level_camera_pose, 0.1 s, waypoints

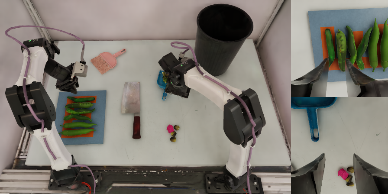R 120 855 522, 14 89 43, 94 0 -33, 45. L -308 819 531, 57 82 -2, -1 -1 -100, 26. Camera 968, -2 86 51, 100 2 0
R530714381514589543594500467045 L423705383557582498499499400026

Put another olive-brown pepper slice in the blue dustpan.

R528717372515588545595500469045 L423705383558582498499499400026
